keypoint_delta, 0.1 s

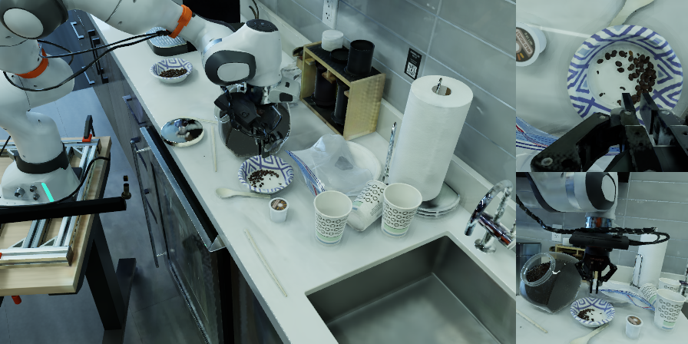R 18 811 1024, 2 100 -2, -58 3 82, 15. Camera 921, 0 65 76, 100 0 0

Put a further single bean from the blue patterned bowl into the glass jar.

R517514510494500509499498502
